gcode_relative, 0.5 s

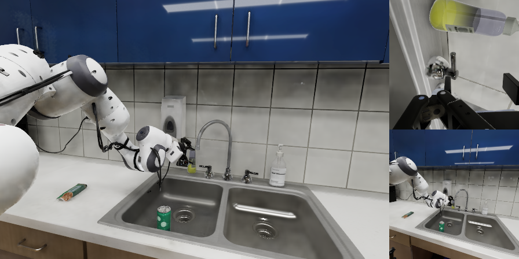R 829 -106 137, 80 -38 -46, 50 1 86, 67. Camera -101 -347 432, 96 24 -15, 25 -97 3

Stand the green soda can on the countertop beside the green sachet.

G91 G1 X-45.4 Y14.8 Z5.2 A2.4 B11.1 C3.1 S72.2
